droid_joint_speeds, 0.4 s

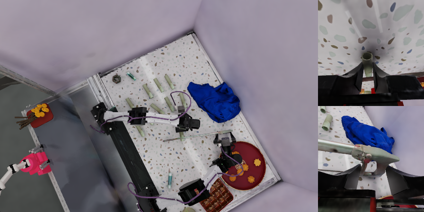R joints -2 135 91 24 -61 -39, 584 -184 93, 48 86 -17, 85 -41 34, 72. L joints -38 146 132 -75 -2 -104, 380 -30 19, 3 2 -100, 91 -41 2, 25. Camera 219 -13 1434, 9 13 -99, 84 -54 0

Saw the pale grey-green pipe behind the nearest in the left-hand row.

[0.09, -0.35, -0.70, 0.44, 0.12, 0.13, 0.66, 0.00, 0.00, 0.00, 0.00, 0.00, 0.00, 1.00]
